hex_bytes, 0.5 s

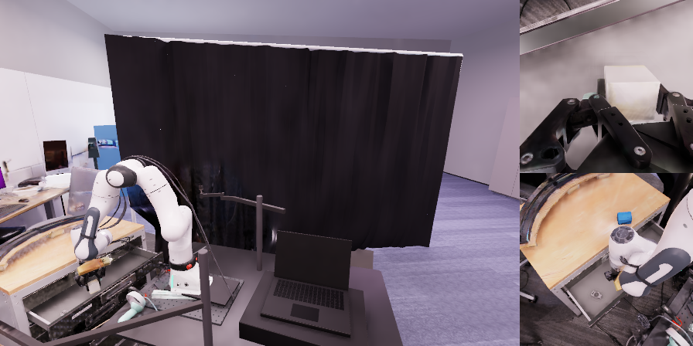R -871 890 1123, 3 100 1, -67 3 -74, 46. Camera 755, 0 24 97, 100 0 0

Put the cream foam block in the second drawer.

80080590A7F98087FBEF4
